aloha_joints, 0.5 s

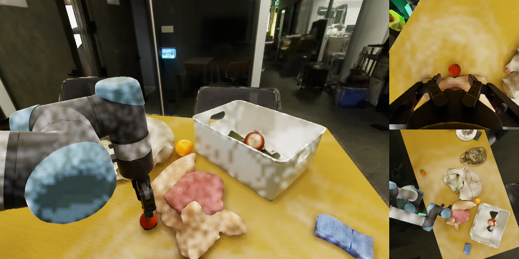R joints -213 -104 125 -112 -90 187, 379 -88 86, 0 0 -100, 64 76 0, 73. Camera 116 -335 470, 81 33 -48, 36 -93 -3
[-3.720, -1.807, 2.183, -1.948, -1.572, 3.264, 0.86]

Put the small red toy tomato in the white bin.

[-3.720, -1.766, 2.269, -2.075, -1.572, 3.264, 0.80]
